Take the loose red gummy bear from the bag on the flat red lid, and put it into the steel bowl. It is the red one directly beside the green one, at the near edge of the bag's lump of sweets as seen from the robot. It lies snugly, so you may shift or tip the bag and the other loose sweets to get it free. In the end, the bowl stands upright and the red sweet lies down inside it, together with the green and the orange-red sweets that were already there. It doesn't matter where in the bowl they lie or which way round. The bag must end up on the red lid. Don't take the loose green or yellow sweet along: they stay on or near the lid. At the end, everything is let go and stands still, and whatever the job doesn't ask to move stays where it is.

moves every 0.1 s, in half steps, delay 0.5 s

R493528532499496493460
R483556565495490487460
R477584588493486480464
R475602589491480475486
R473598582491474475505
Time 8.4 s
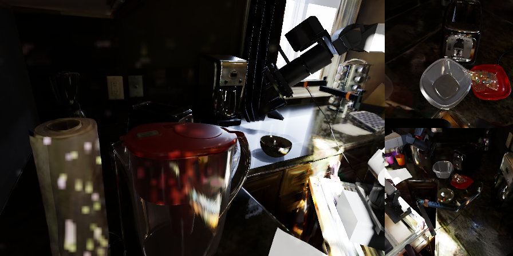C521 R551540395428565526534500594075

R470588585492474479500
R469584587493474482500
R474590587492474479500
R478592582493478482500
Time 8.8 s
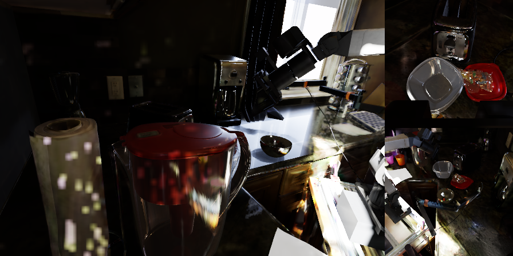C521 R549548407433570524533499594021

R478590582496480485500
R484576567495486491500
R489564556496490494500
R493550536497494497500
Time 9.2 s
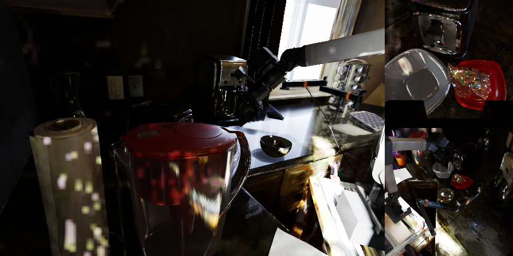C521 R544561422440578515525500597023

R493540527496496498500
R495532515
R499526508
R502524505
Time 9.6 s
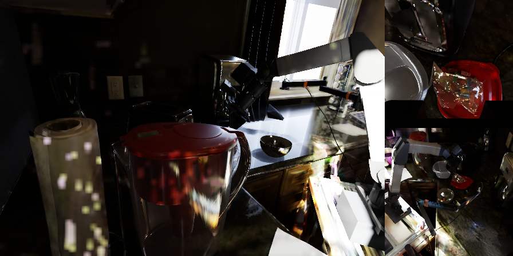C521 R540573436444582510518501598023

R503524503
R503524503
R503524503
R503522503
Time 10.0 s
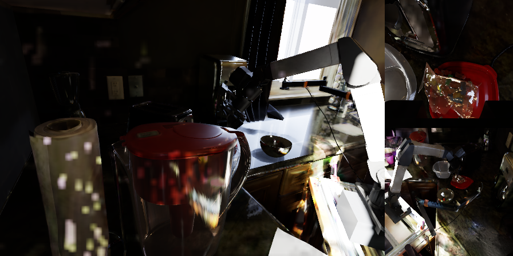C521 R539576440444582509516500599023

R501514503
R499504502
R499498502
hold
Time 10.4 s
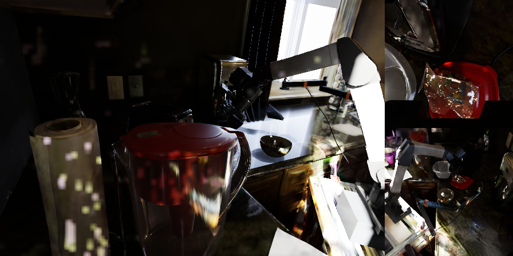C521 R539577440444582508516501599023

hold
hold
R487506510
R472512519
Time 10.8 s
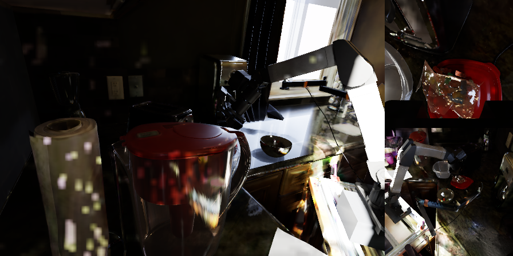C521 R539579440445583507516502599023

R464520524
R463526519
R462526516
R461524520499500497500
R467526516
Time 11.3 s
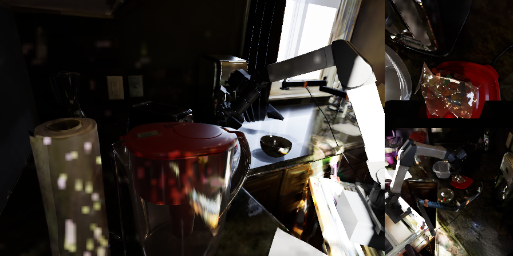C521 R538579442444583507515502599023

R475532509
R486534498
R491534492
R493526491
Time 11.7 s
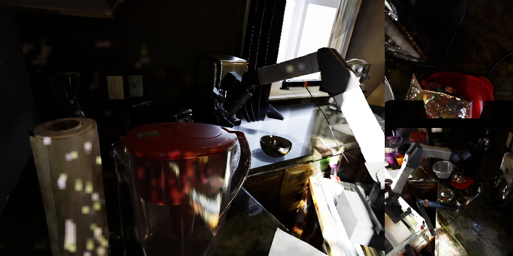C521 R531582448444582508515501599023

R497524486
R501524483496500494500
R502526479494500493500
R505526478494500493500
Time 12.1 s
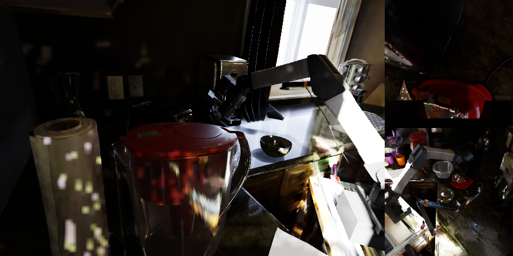C521 R528586451444582508515501599023

R505526478494500493500
R505524478494500493500
R505526478494500493500
R504524480494500493500
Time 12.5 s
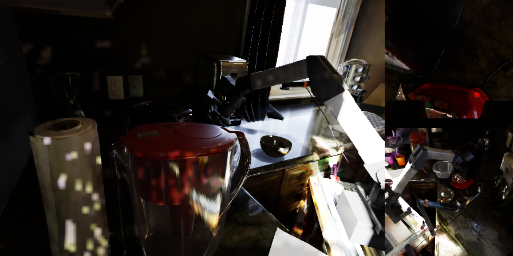C521 R527586452442581509515500599023

R505522483494500493500
R506514492498502495500
R505508498
R504502502
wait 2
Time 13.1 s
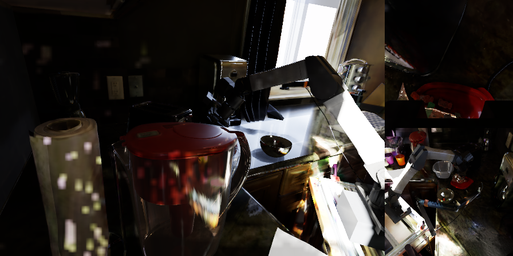C521 R527588450443582507515501599023

hold
R500498500500500500483
R500498500500500500483
R500498500500500500495
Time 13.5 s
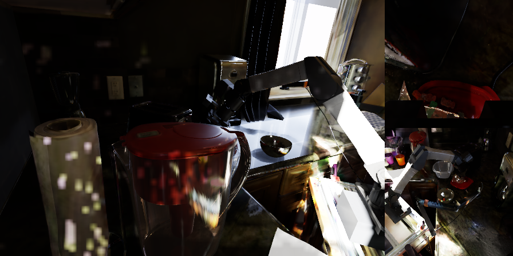C521 R527590449445583507515502599023

hold
hold
hold
R484434517515500515506
R466368533528500532500
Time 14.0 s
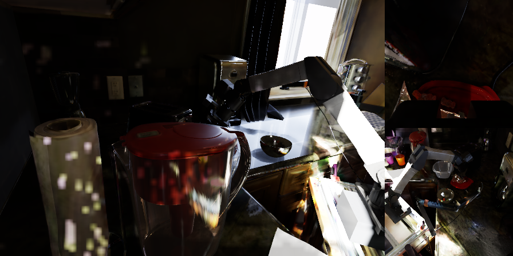C521 R527590449445583507515502599006

R472362529529498543500
R484360517527494553500
R501380507521492553500
R514410504516492548500
R523432503514494543500
R526438496514494543500
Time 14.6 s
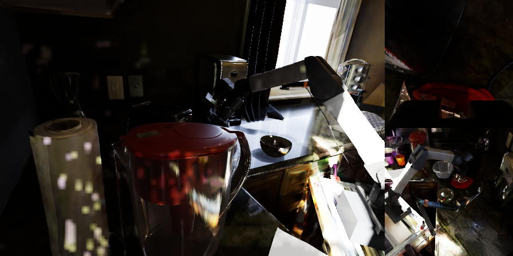C521 R525587451441580512516497599005

R523440486513494540500
R526442481511494540500
R526448481507494534500
R525454482503496528500
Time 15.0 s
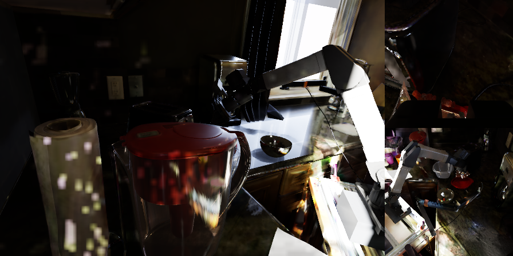C521 R523575454423560520516487598005

R521494487495496515500
R516530489489496506500
R509518495491496505500
R504506500496498505500
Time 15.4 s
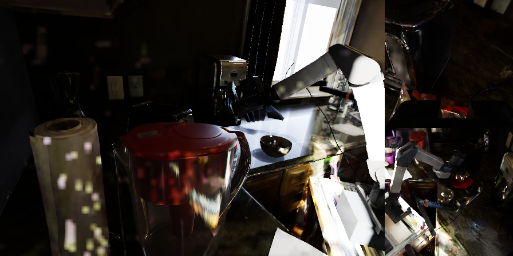C521 R527575453413544523518484597005

R504496502
R500486504501498507500
R499484506501498507500
R500486504502498505500
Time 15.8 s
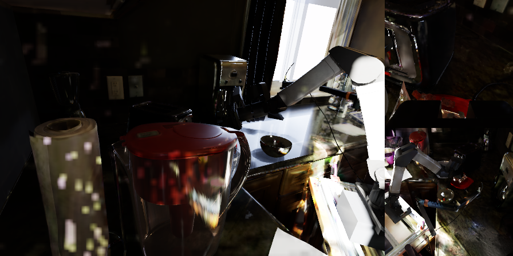C521 R531580450411541522518488598005

R501488503
R501490503
R499492502
R499492502
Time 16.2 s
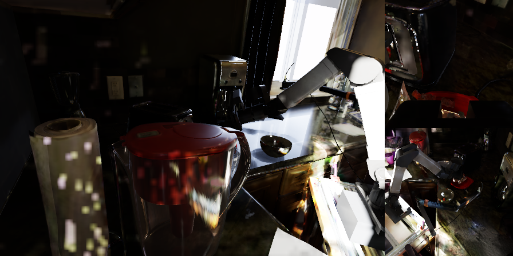C521 R531581450411541521519490598005

R500494500
R500494500
R500494500
R499494502
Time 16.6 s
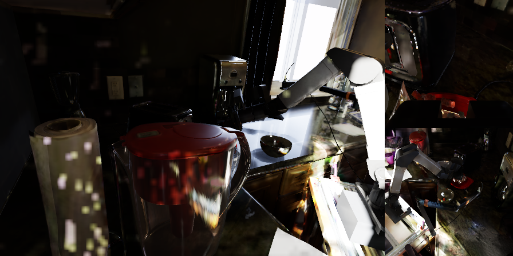C521 R531581450410540521518490598005

R500494500
R500494500
R499494502
R499494502
R499494502
R498480506510500513500
R497468512516500524500
R506482502509498524500
R515502491501498518500
R515516485495498511500
R512522483492498508500
R507522488491498505500
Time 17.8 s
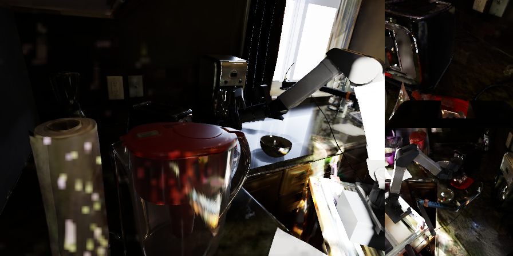C521 R530578451408533522518486597005

R506522492490498502500
R505524493492498499500
R504524495492500499500
R502522496494500498500
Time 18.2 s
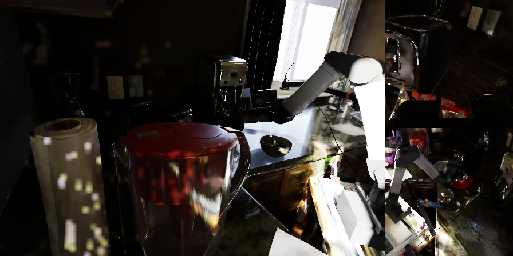C521 R532576451405521524520482596005

R502522496494500498500
R501522498494500498500
R501522498494500498500
R501520498494500498500
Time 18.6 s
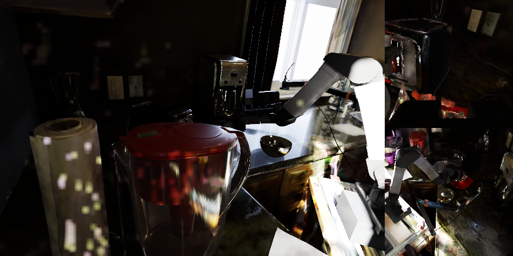C521 R533576450405519523520484597005

R501520498
R501514498
R500508500
hold
hold
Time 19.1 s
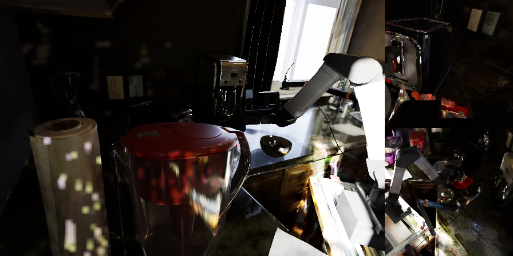C521 R533577450405519523520485597005

hold
hold
R492460508501500492500
R485422515502500481500
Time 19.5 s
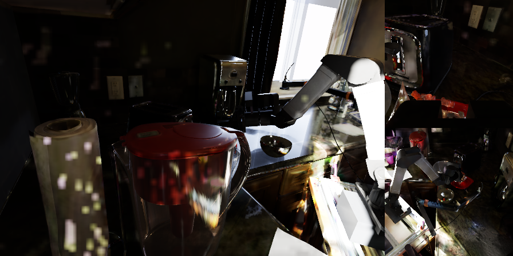C521 R533579450405521523520486597005

R474404530507502475500
R463380551520504478500
R462440549515502470500
R465508535502500460500
R468530530497498455500
R472534525496498455500
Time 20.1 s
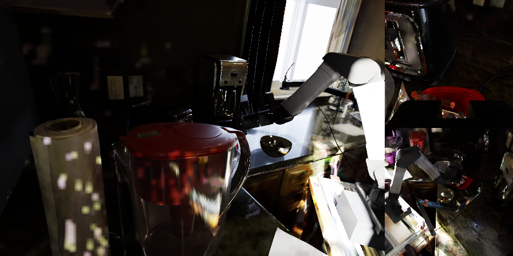C521 R535584448409537518519498598005

R470506524500496459500
R461478529506494466500
R460470526509494474500
R465480520510494478500
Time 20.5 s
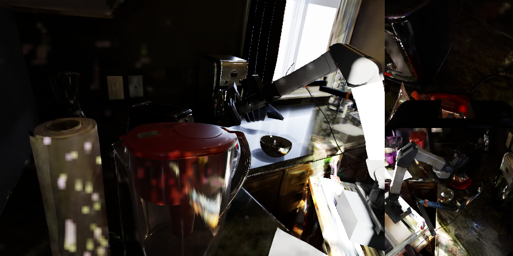C521 R532579453419556516519499598005

R475490513507494483500
R478494510507494488500
R483490508508496492500
R484484506510496498500
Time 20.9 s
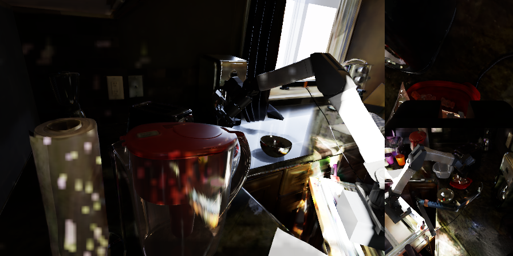C521 R530586454437577507518506598005

R483480504511496500500
R484480502510494502500
R484480502508494501500
R485482500508496501500
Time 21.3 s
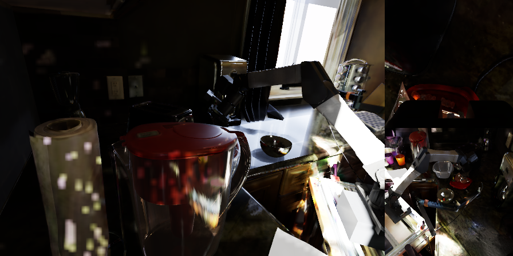C521 R528586456445583505518506598005

R491488501506498501500
hold
hold
R503498503
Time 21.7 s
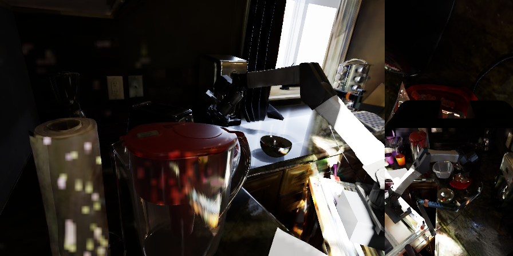C521 R528586456446584506517505598005

hold
hold
R498500519
R496504535501500503500
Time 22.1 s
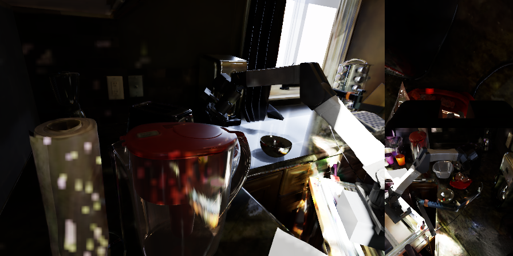C521 R526584456445583507516502599005

R495514533
R503530519
R508536508
R509538504494500498500
R513540495491500496500
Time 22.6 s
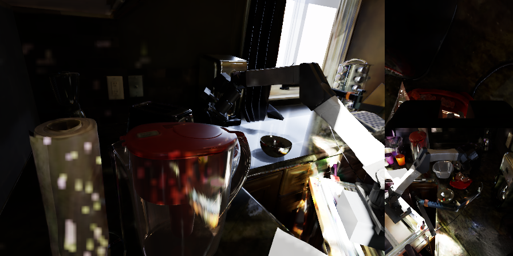C521 R525584457445583508515501599005

R517542492490500493500
R516540494490500493500
R514536493491500496500
R513534495491500496500
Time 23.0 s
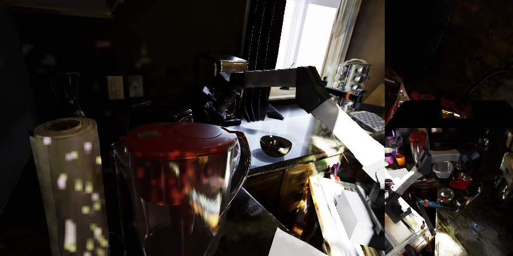C521 R523584460443582510515498599005

R513532495491500496500
R513528495491500496500
R513528495491500496500
R513526495491500496500
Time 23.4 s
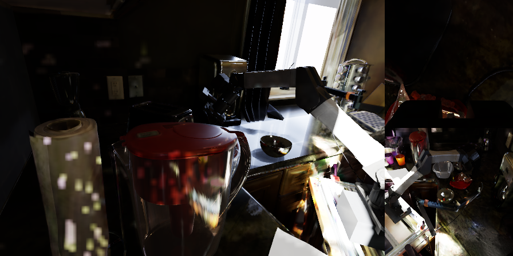C521 R523585460443582510515498599005

R509518495494500498500
R506510496
R502504496
hold
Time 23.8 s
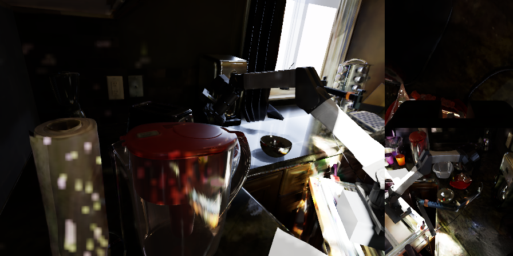C521 R524587460444582509514499599005

hold
hold
hold
hold
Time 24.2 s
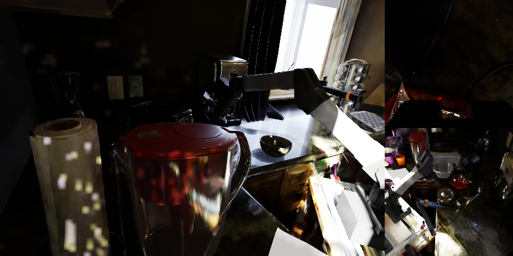C521 R525589460445583507514502599005

hold
R501498498500502500514
R499498497500502500511
R500496500500502500505
R502494501
R501494503
R501494503
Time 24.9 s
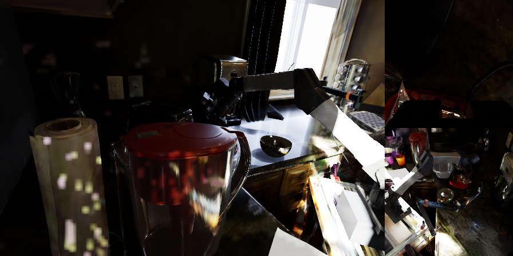C521 R525590460445583506514502599007

R501494503
R501494503
R501494503
R499494502
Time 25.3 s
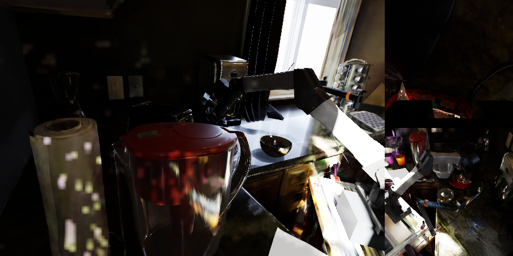C521 R525590459444583506514503599014

R499494502
R499494502
R501494503
R500494504
R499494502
R499494502
R499494502
R501494503
R501494503
R499494502
R499494502
R499496502
R496442505509500508500
R492388508517498516500
R491376507516498518500
R489386504516498518500
R493424491508498512500
R499452478503498503500
R507478457498502499500
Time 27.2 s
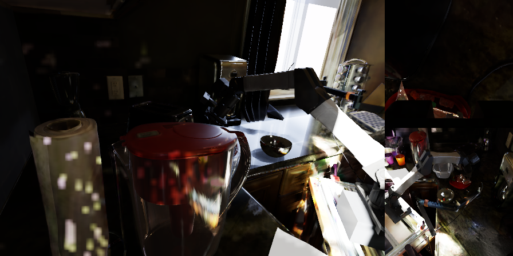C521 R526588460445583508516501599014

R511494444494506498500
R511510424492510499500
R510520415490512498500
R513524420486512496500
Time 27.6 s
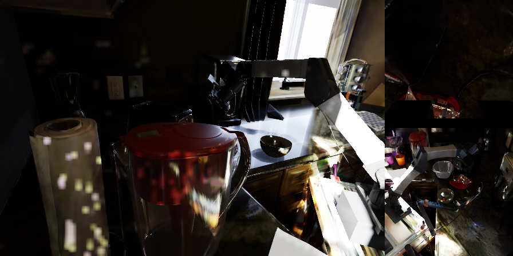C521 R526571461440579516517493598014

R511522433488510497500
R507552453485508494500
R507582464481506488500
R500574474484504491500
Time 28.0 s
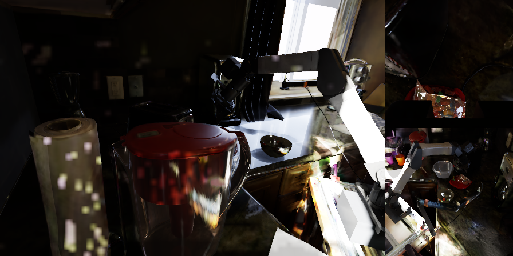C521 R530570454443580518521493597014

R495560481487500494500
R493554482489498495500
R490550483488496497500
R490550483488496497500
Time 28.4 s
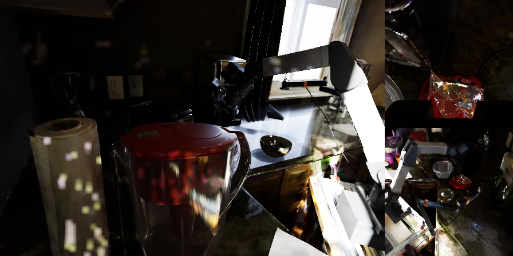C521 R533574444448583517526497596014

R490550483488496497500
R495546482489498495500
R496530485492498499500
R495508491
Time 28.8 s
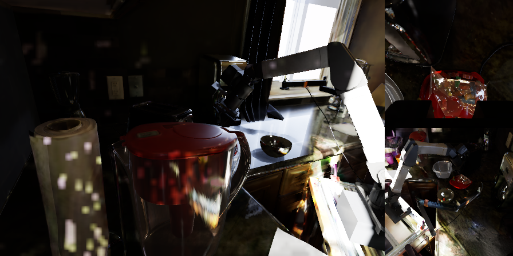C521 R534576444449584517529498596014

R494496498
R497494501
R499494502
R499494502
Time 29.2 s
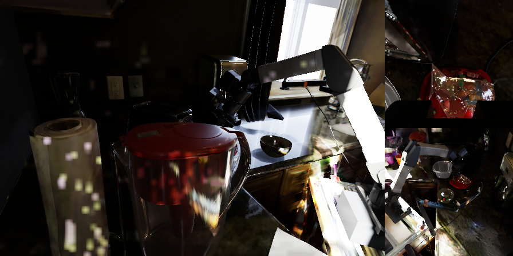C521 R534582442452586514528500596014

R499494502
R501494503
R501494503
R501494503
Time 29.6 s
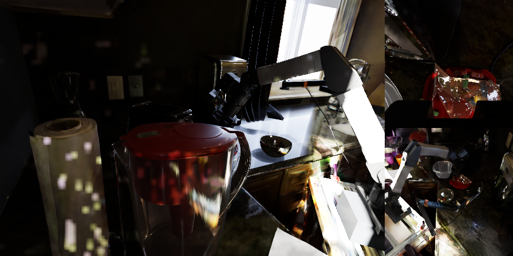C521 R533583441451586512528502596014

R501496503
R501496503
R491512507502498501510
R479528513503498503510
R483546510
R491564501
R504570491493498491500
R507564488493498491500
R507550488495498491500
R507540490496498494500
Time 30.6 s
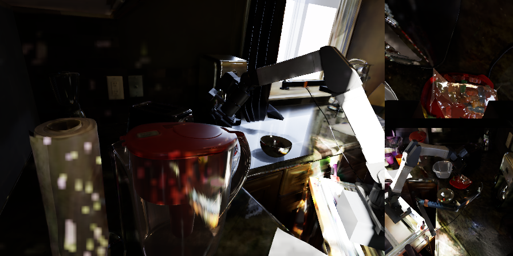C521 R530582443448584515528500596026

R504532491496498494500
R503528493496498494500
R503526493496498494500
R503526493496498494500
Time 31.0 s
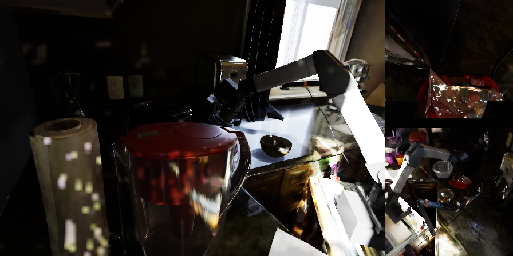C521 R530589443448584514528501596025

R503524493496498494500
R503524493498498495500
R501520494
R502510496
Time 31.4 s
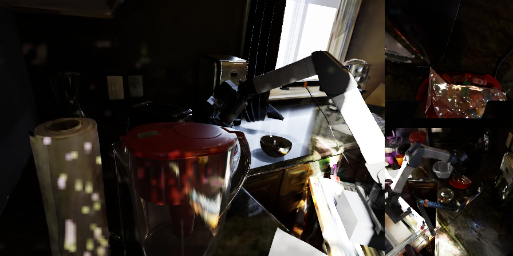C521 R530590443449585514528501596025

R503506499
R504502502
R504502502
hold
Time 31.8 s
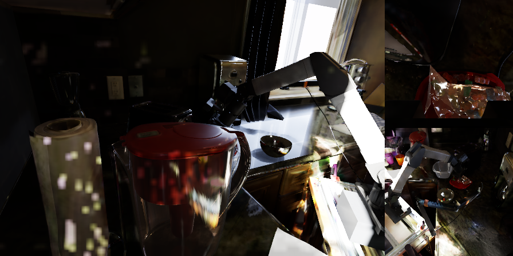C521 R530592443450585513527501596025

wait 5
R500500500500500500481
R500500500500500500481
R500500500500500500495
hold
hold
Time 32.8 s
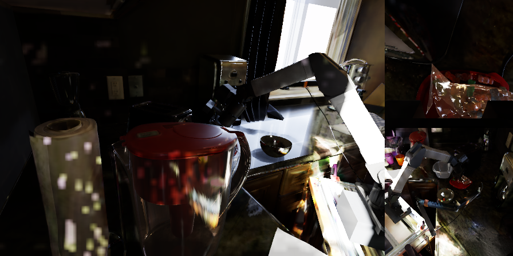C521 R530593442450586512527502596025

hold
R494450504507500509506
R490400509514500517500
R489382510517500521500
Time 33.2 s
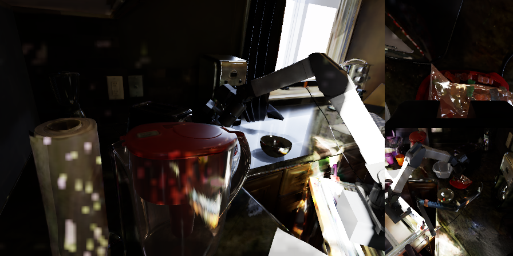C521 R531593442450586512527501596006

R487366514521502522500
R526376505514510517500
R564398493509518510500
R594412484502524505500
R606416487500530504500
R607418494501532507500
R605420495503534508500
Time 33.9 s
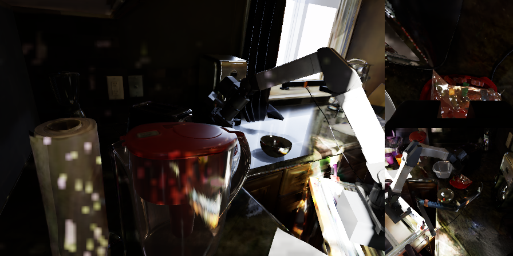C521 R530584443446583516527498596006

R613438490503536508500
R624456486503538508500
R634474482503540508500
R634484482505542509500
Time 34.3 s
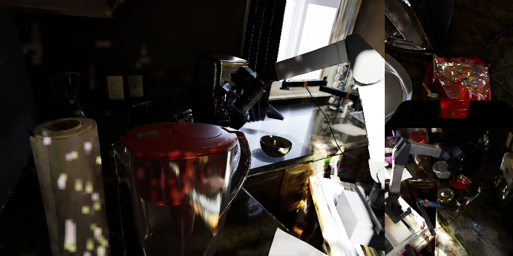C521 R544575438449583520535498594006

R613482486505536509500
R594482490507532509500
R564502497500524504500
R546526498492518499500
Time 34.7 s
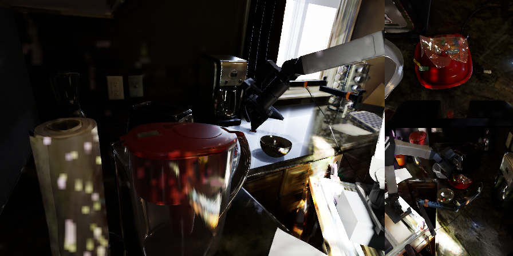C521 R564571435453584528550499587006

R525520502494512499500
R512508503497508501500
R502496505500506504500
R501490507502506505500
